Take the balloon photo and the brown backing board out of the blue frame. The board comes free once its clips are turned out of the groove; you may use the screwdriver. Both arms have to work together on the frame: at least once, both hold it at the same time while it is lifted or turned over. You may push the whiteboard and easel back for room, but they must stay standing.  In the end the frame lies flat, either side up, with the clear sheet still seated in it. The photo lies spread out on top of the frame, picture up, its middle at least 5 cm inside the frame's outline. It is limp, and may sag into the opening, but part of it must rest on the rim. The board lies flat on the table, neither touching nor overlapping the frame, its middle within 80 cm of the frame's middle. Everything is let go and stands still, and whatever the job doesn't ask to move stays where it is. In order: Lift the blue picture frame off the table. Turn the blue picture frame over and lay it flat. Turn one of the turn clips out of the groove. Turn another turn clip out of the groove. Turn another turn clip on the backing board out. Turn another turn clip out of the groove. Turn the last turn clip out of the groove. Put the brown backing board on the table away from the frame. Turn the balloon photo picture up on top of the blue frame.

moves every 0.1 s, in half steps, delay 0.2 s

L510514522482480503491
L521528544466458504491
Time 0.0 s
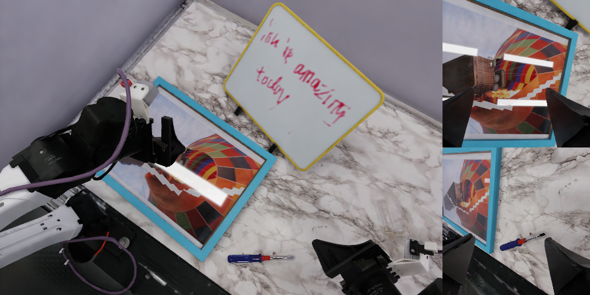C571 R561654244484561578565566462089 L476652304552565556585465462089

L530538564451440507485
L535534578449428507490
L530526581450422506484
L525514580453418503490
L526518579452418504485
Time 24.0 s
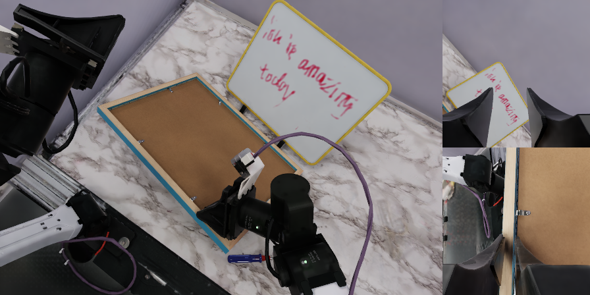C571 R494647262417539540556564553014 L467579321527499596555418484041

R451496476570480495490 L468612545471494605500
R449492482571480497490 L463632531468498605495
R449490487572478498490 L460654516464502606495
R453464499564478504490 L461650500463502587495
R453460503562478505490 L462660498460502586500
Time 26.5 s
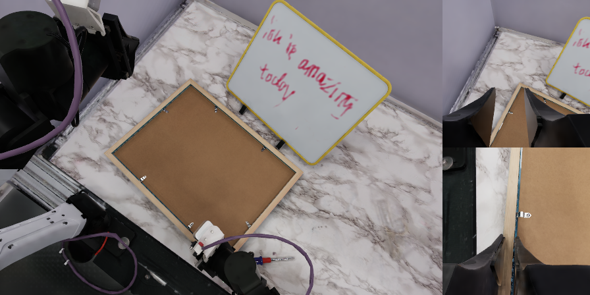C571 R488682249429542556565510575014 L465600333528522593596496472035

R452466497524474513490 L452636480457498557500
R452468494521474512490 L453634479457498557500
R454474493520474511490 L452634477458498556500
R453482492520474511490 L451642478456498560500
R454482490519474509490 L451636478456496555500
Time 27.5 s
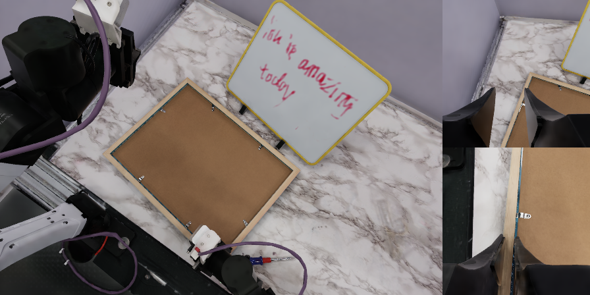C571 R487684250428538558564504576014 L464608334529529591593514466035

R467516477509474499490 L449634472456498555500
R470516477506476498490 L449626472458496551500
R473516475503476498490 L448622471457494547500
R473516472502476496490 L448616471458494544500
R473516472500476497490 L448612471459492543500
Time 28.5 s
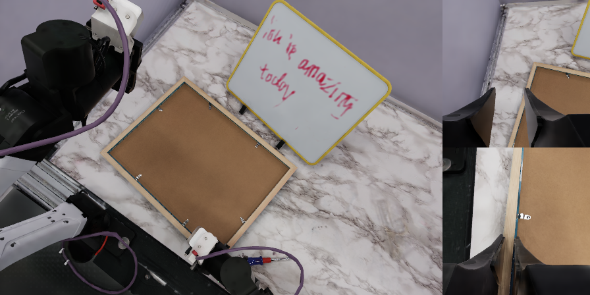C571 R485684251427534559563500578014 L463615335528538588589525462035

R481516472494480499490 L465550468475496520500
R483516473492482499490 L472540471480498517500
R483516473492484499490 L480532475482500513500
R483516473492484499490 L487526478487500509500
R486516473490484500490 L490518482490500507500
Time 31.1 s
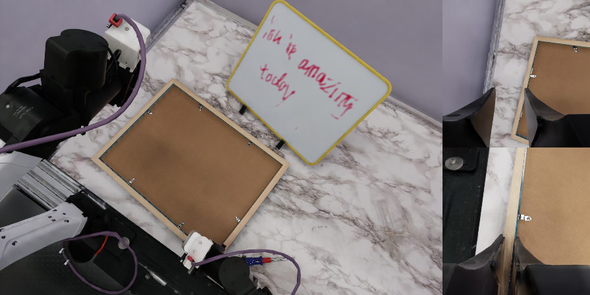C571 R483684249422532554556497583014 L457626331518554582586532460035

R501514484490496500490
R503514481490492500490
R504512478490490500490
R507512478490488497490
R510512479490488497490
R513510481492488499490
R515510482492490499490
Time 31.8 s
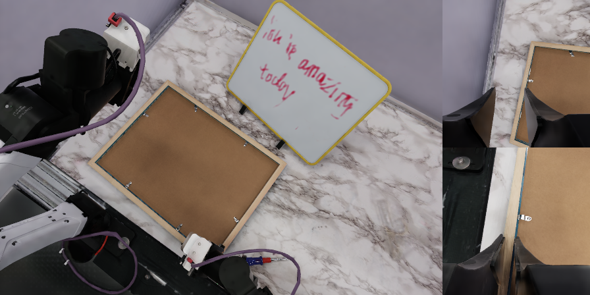C571 R482684248420532551553498585014 L457625331518553583586531461035

R516510484493490497490
R519510485493490497490
R519510485494490495490
R519514485494494495490
R520518486494498495490
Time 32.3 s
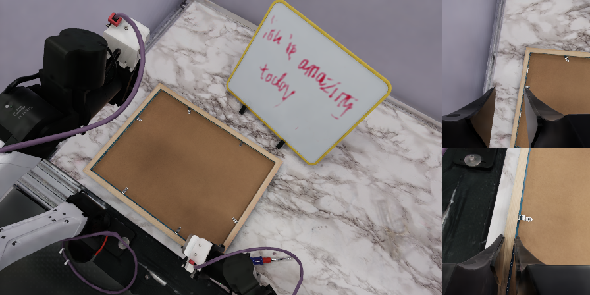C571 R482684246416532544546499589014 L457625331518553583586531461035

R520518491495500496490
R519518492494502495490
R519520492494502495490
R520520493494504495490
R520520493494504495490
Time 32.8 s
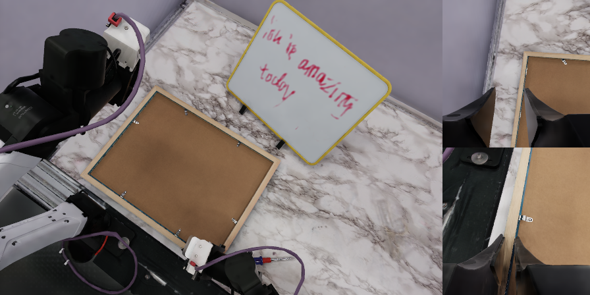C571 R482684245414532541543499591014 L457625331518553583586531461035

R520520493494504495490
R520520493494504495490
R520520493494504495490
R520520493494504495515 L496526501492514520495
R520520493494504495515 L491552501484528543495
R520502493494504495514 L487578502475544562494
R517468507500508497500 L483600500467554575500
R517442510499510498500 L477610494462560578500
R515416514502510499500 L475612488457564579500
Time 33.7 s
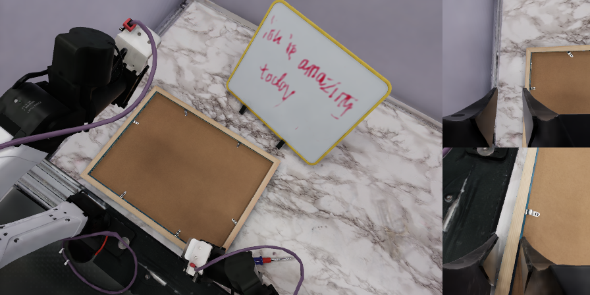C571 R482686242414535537540501592028 L457629332519559579576542451030

R506418537473530499500 L472618485454568574500
R494426561444552500500 L471622483450570572500
R489444576416574495500 L469622480447572567500
R494466575400588487500 L471622476443574562500
R503488567394600477500 L471622472439574555495
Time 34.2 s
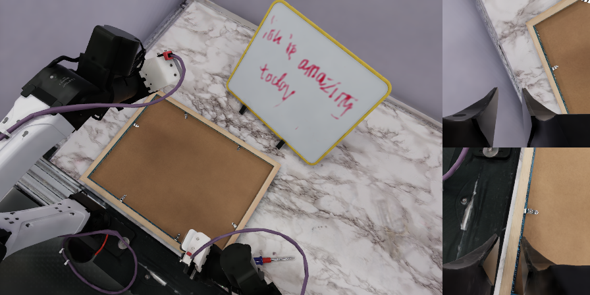C571 R482679242418547533546519587028 L455644335514578561535553423029

R510498559392606471500 L469618470437574549495
R514502551400612462495 L470614467437574542495
R516500550407614455495 L472606466436576535500
R518504546419616444495 L474600467435574526500
R520508540426616437500 L474598467433574520500
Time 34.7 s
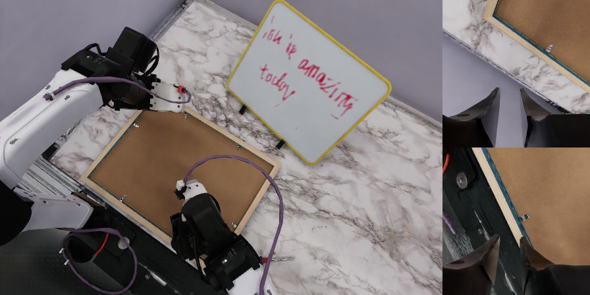C571 R478678250444579524582549529026 L451662336505595531488532406024

R526514530440614428500 L483584468446554511500
R530518525448610419500 L489572466462538505500
R532522521471582435500 L494556463474522501500
R534522520490554454500 L492554461480514499500
R540508516504532471500 L490552458478508500500
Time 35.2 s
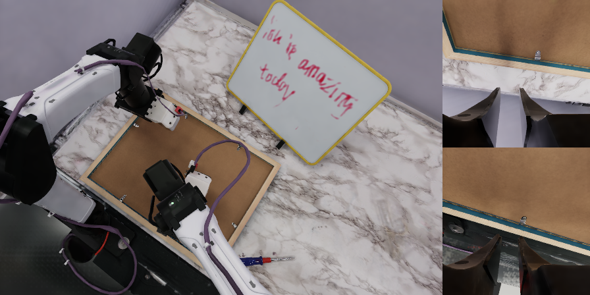C571 R475683254486599498591512460023 L449677336500600507457507410023

R529490531515520482500 L489544459478506500500
R520488542522514490500 L490534461480506502500
R515488546523510491500 L489530459480504502500
R513488547524510493500 L486530456480504502500
R513488547524508493500 L486530456480504502500
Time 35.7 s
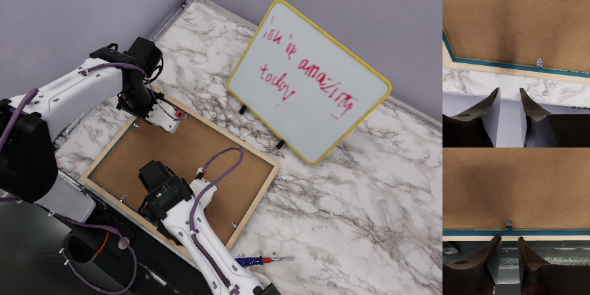C571 R478687251499599489585495447023 L450680337501600507454507411023

R511486544523506494500 L487526460481504501500
R509486538519504496500 L491516472486502500500
R505484531516504499500 L492506481490500502500
R502482523511502502500 L494502487494500502500
R498482514508500504500 L496500491
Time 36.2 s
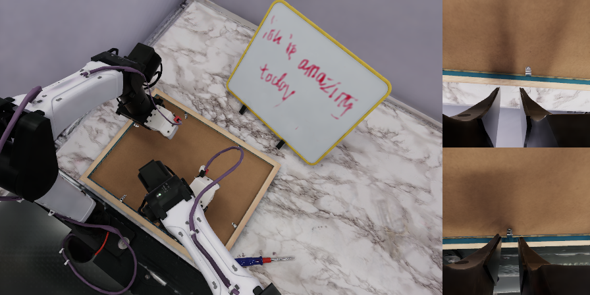C571 R479688254503600494583494445023 L449683333501600501453502412023

R499482508505500504500 L498498497
R498484504
R501488502
R500494500
hold
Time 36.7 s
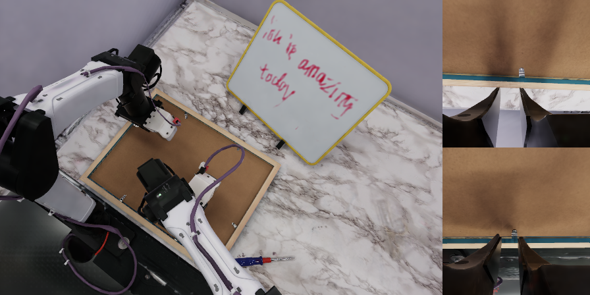C571 R479686256503600499583497444023 L448684331501600498453499412023

R502502496
R499502496
R499502496
R500502497
R500502497
R499502498
R499502498
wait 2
R500506490 L503500493500494500500
R500506483498502501500 L504502485500486500500
R500508476 L504502478500480500500
R501508470497504500500 L507504471502476499500
R498512480 L508506480504482499500
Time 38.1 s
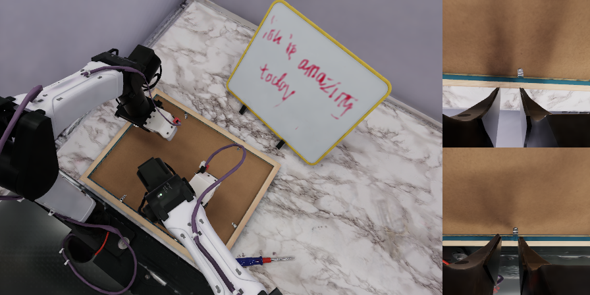C571 R479685256502600499583497444023 L448684331500600498455498411023

R495518486 L512512489504488499500
R495520489 L513510501506494498500
R494522487 L510512508506496498500
R492520489 L509516509
R492520489 L507516507
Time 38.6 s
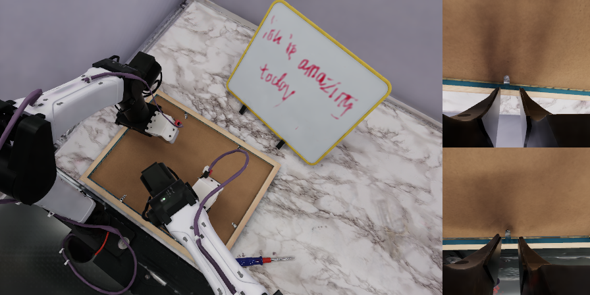C571 R480687254503600498582497442023 L447686327500600497463497407023

R492522486 L507520507
R494526487 L508524504
R492528486 L508524504
R492522486 L508522504
R494518487 L507520503
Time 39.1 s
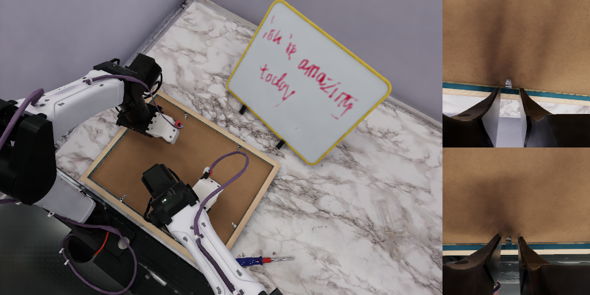C571 R480689254502600499581497442023 L447687327501600499463499407023

R494518487 L506520501
R492516486 L506520501
R494516487 L506520501
R495516486 L506520501
R495516486 L503518500
R495516486 L504506502
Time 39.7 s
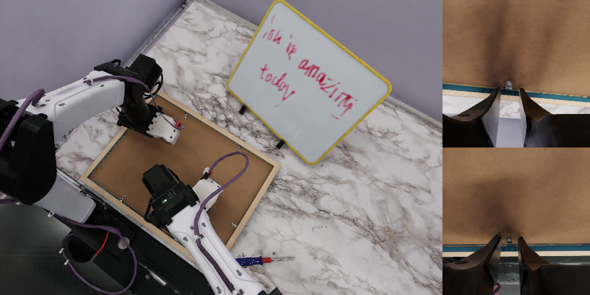C571 R480690254502600499581498442023 L448688327501600499463499407023

R496516488
R499516491
R500514493
R501514492
R501514492
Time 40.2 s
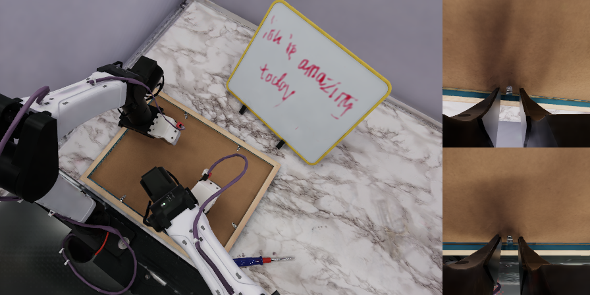C571 R479690254501600500581499442023 L448689328501600499464499407023

R503514493
R503514493
R503514493498500497478 L500504500498500501477
R503514493498500497478 L500504500498500501477
R502514496498500497486 L500504500500500500486
R500514497499500498494 L502504499497500500494
R500514497499500498494 L502504499497500500494
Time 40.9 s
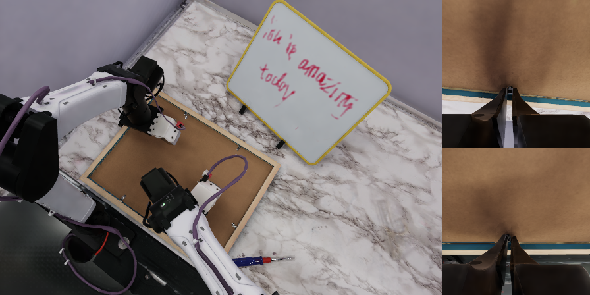C571 R479690253502600499581498442007 L447689328500600499464499407007

R500514497499500498494 L503504498497502500494
R500510503499458498494 L503502500497466500494
R497504507498416497494 L505500504499430498494
R495504506498378497494 L505500504499398498494
R496506505498358497494 L507498503499382498494
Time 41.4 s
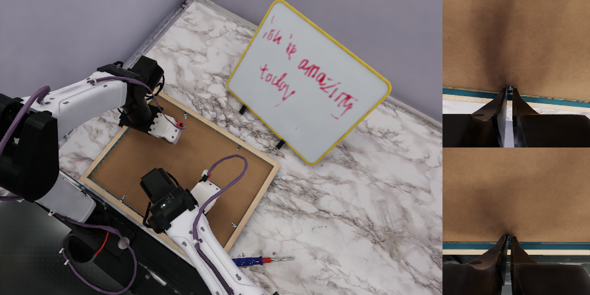C571 R479690253501600500584499446007 L447689328500600499469499405007

R496506505500350500494 L507500503500372497494
R498506504500346500494 L505500504499364496494
R498506504499342498494 L505500504501362494494
R498506504497340500494 L505500504501362494494
R501506504497382500494 L504500502501398494494
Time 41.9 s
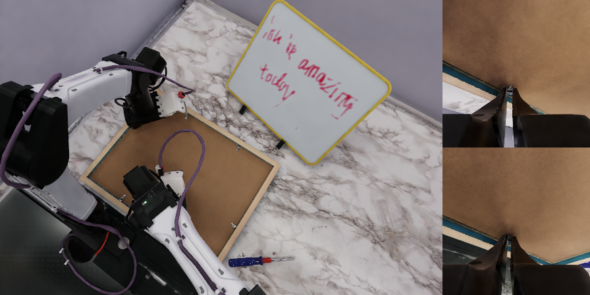C571 R478690253502600501598498521007 L447689329498600500533500406007

R503506505497424500494 L506500501499434496494
R506500508496460498514 L507494500499466496514
R507494510496478498511 L509488499498482497511
R508472511496488498510 L510464498498488497510
R509450513497492500500 L513442498497494495500
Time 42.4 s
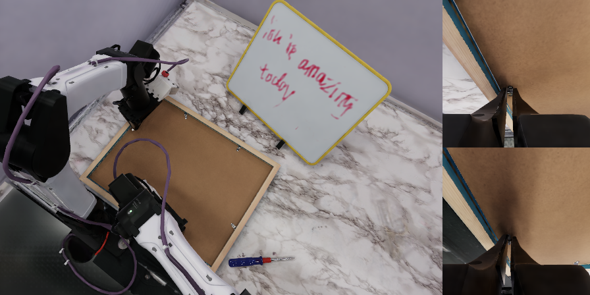C571 R478690252501600502571498570012 L447689329498600501573502432012

R511420512498494501504 L514408500499496496505
R514400510 L516380501501498494505
R546422510493498497500 L538398502515482490500
R577454509491500494500 L561422504527466483500
R610492504486502490500 L581448504538454481500
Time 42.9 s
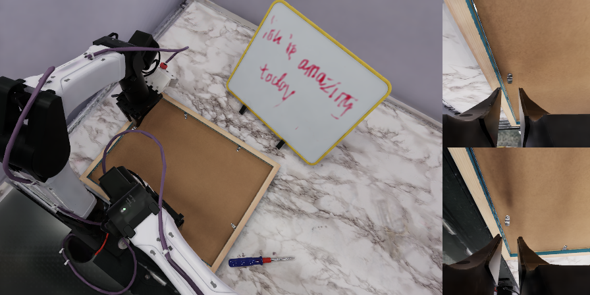C571 R476677255498600505569498572021 L448682330499600500576501435021

R620488511491504494500 L593464511544446476500
R612466524 L594476522549440476500
R595454531509502509500 L595476534553436475500
R589458533511500509500 L595472546558434474500
R588468531510500508500 L596468550561434472500
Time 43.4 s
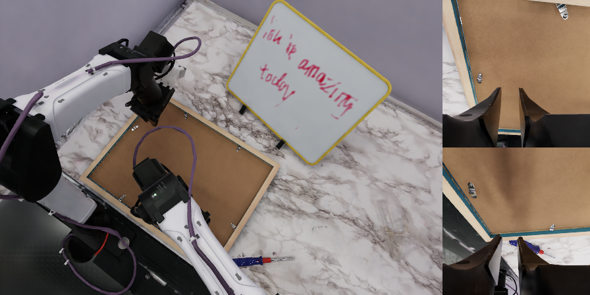C571 R494678254505600495572500570021 L462678328505598517590503456021

R584488529506498505500 L586474550550448477500
R577498527506500505500 L573482549536464482500
R553522524506498505500 L551502545527476486500
R534540520506496505500 L534530538519486492500
R515528521509494506500 L520522532515490494500
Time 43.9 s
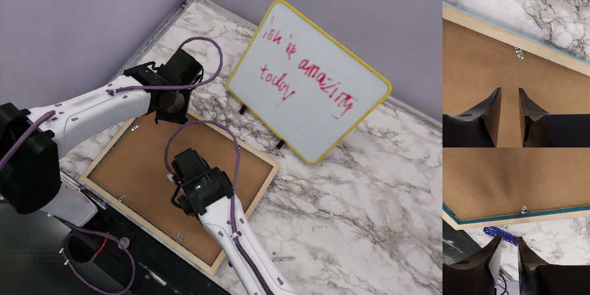C571 R509677256504600496574500567021 L478679330506592539598502481021

R507508524509496506500 L511508526514494495500
R504490527509496506500 L513488525514496495500
R505484521508498504500 L512478524514498495500
R507484517506498505500 L508480519512498496500
R509484516505498504500 L507480517510498498500
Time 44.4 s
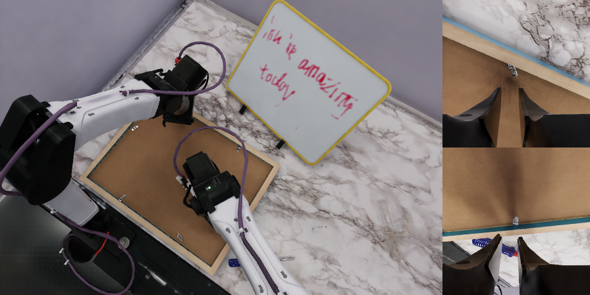C571 R511684256503600497574500568021 L480685333505591542599500486021

R508484514505498504500 L506482515510498498500
R505484511 L505484511508500497500
R503484508 L506484508506500498500
R499486506 L503486505
R496492505 L504486502
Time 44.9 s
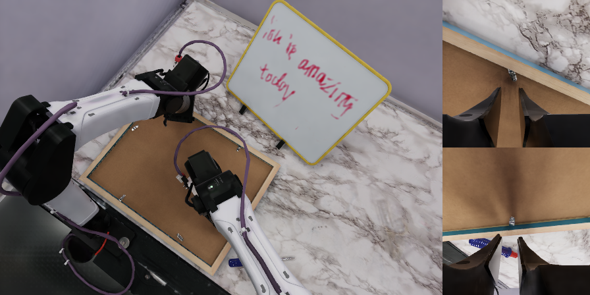C571 R512683258503600498573500569021 L480685335505589545599501487021

R497496502 L504488502
L504488502
R500504497 L502492503
R500504497 L501494502
R500504497 L501496502
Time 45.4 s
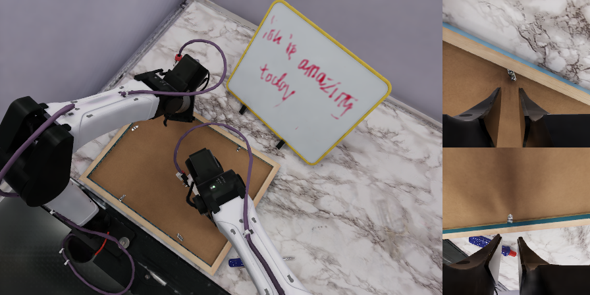C571 R512681259501600500573499569021 L481684335506589546599501487021

R500504497 L501496502
R500504497 L501496502
R500504497
R500504497
R500504497
hold
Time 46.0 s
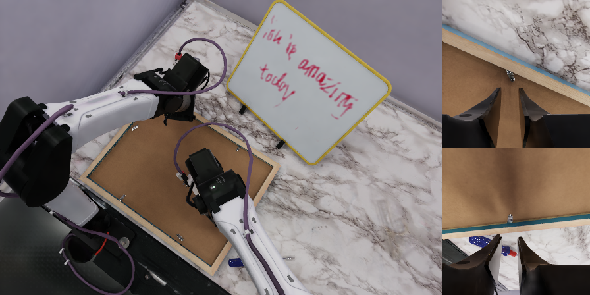C571 R512681259501600500573499569021 L481683335506588547599500487021

hold
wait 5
R498506501499512498500 L496504498500498500500
R498508504499524498500 L493506497500494500500
R498516504499524498500 L493512497
R498522504500518500500 L493520497
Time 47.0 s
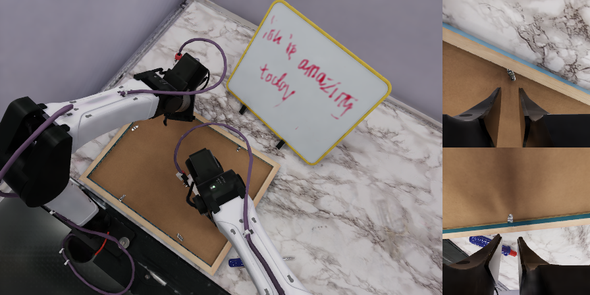C571 R512681258501600500574499568021 L481683335506588546599500487021

R499530506499510498500 L494526499
R501538504499506498500 L496530501
R502544503 L498534504
R503548500 L499536506
R503540500 L498538504
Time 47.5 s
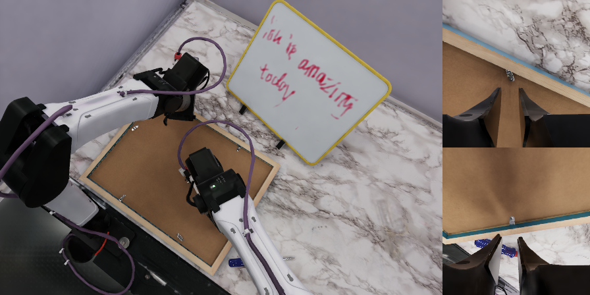C571 R511682259501600501578499562021 L481682335506588547599499488021

R504538499 L498544501
R508538497 L496548501
R509536496 L497546500
R509536496 L493544497
R507534500 L492542496495498503500
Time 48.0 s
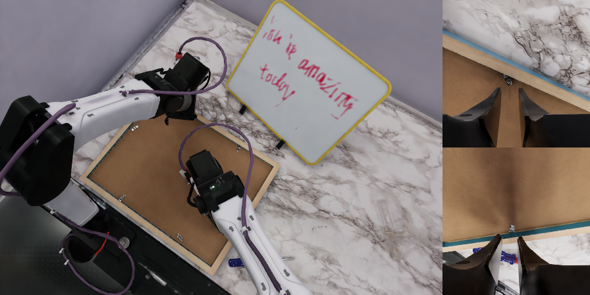C571 R511686259501600500578499562021 L482683336507588548599498488021

R506532501 L491540494495498503500
R504528499 L490542492495498506500
R503524500 L490542492495498506500
R504522499 L490538492495498506500
R506522498 L492524496
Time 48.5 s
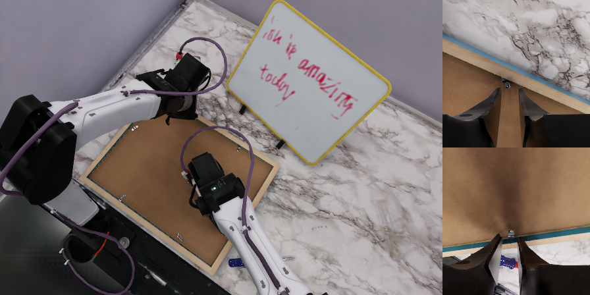C571 R511688258501600500579499562021 L483685337507587548599498488021

R505522497 L498506501
R505520497 L497506500
R503516498 L497506500
R505508497 L497504500
R505508497 L497504500
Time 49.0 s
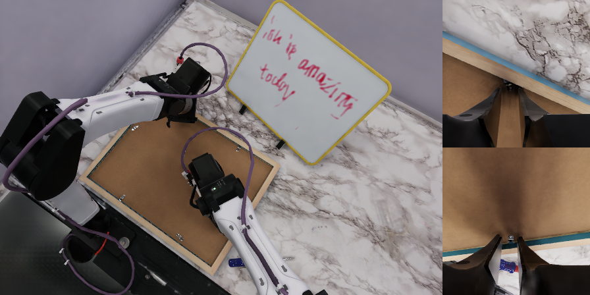C571 R511690259501600500579499562021 L482688336506588546599500488021

R505506497 L497504500
R505506497 L497504500
R503506498 L497504500
R503506498 L497504500
R503506498497500500479 L497504500498500501478
R502506496497500500479 L497504500498500501478
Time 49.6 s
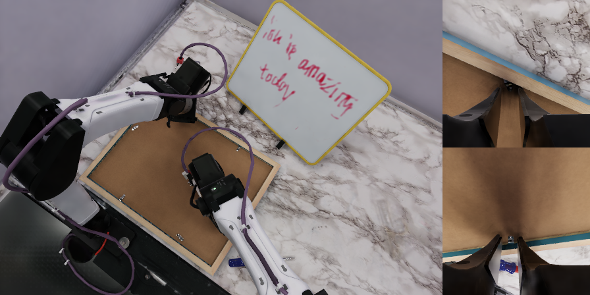C571 R511690259501600500579499561021 L482688336506588546599500489021

R502506496497500500487 L496506498498500501487
R498506494497500500494 L497506495498502501495
R498506494497500500494 L498506497498502501495
R498506494497500500494 L497506495
R499504498497532500494 L495506493498464501496
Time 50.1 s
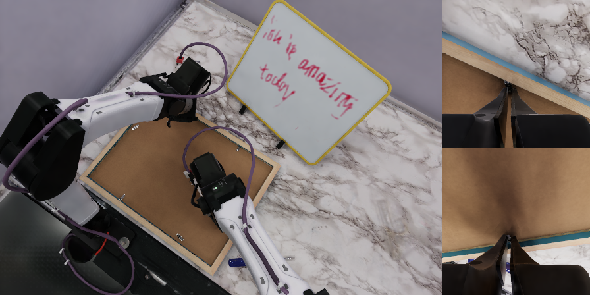C571 R512690259501600501580498561007 L482688337506588547599500489005

R501504502498564501494 L493504493498428501496
R501504502498594501494 L490506492497396502496
R503504500498610501494 L484508494495378503500
R502504499496618501494 L482508488496370501500
R500504497496620501494 L480508482496366501500
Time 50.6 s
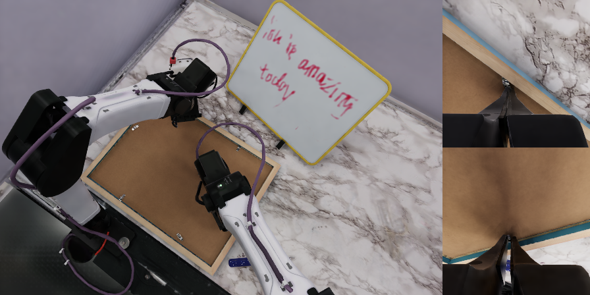C571 R512690259501600501593499537007 L482687337492588547598499518000

R500504497497622500494 L483508483497400500500
R499504496499624498494 L486508480496436501500
R497504495499592498494 L488500479496466501517
R497504495499558498494 L490492478495482503517
R493498497499528498514 L487470475493492505516
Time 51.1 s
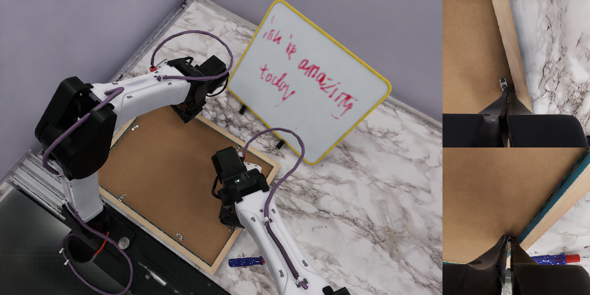C571 R513690260501600499595499469007 L480688337468588536571497571000

R492490499500514497511 L489448474494496502500
R491468501502506499510 L491412472496498501506
R496444501 L488378469496500501506
R497410502502500496505 L527384459500542500500
R491378509505498497505 L561408445504584499500
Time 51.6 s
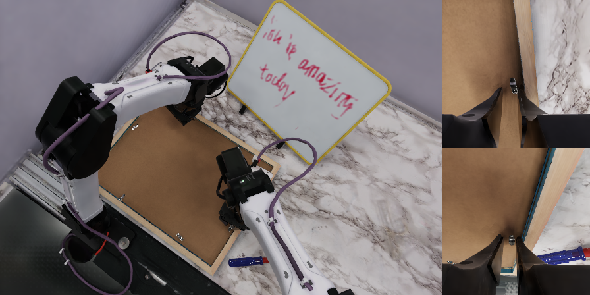C571 R513690260500600498587499451018 L478686335463587532566500575019

R495384506525512504509 L587442429505622504500
R500404497542526512505 L597470430507640507500
R504420485557538519508 L603476445511646505500
R501412504574544529505 L612474454513648501500
R492408537587548537509 L620468455512652496500
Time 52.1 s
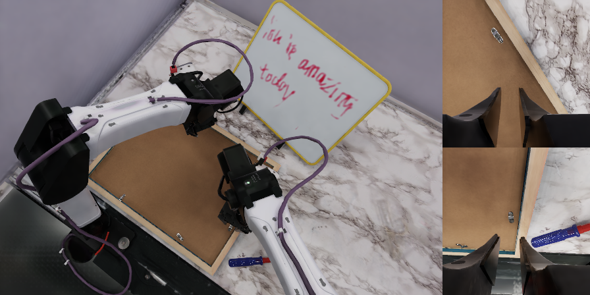C571 R514680257499600501584501445027 L491677324484587547595500532022

R488412550590548542506 L626466453513654494500
R486422549587548544509 L627470451511616492500
R487424548584546546506 L621474450509576491500
R487420548582544550509 L595506461507542493500
R487414548582542555505 L570538475503524493500
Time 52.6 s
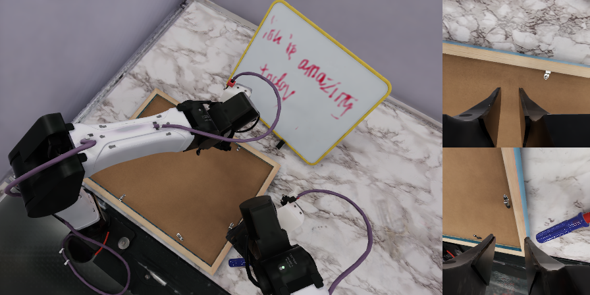C571 R516675251489592537563536431039 L509678315522585548590502456022

R486406546580540559508 L543530492503514493500
R488400545580538562505 L524510500503508493500
R487396544575534562509 L519490499503508493500
R488394538574530563506 L517482500503508493500
R486398529566526563509 L513484498501506494500
